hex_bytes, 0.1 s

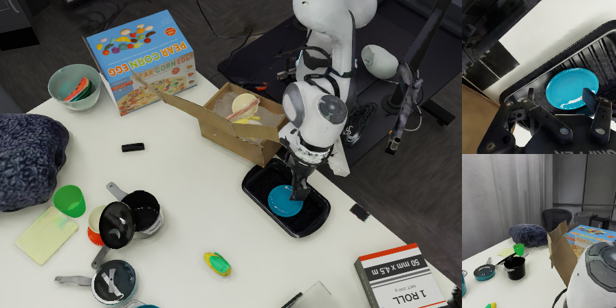R 157 1092 596, -17 99 -2, 11 -1 -99, 82. Camera 1132, -1 84 54, 100 1 0

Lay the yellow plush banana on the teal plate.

8028007E380080080011E
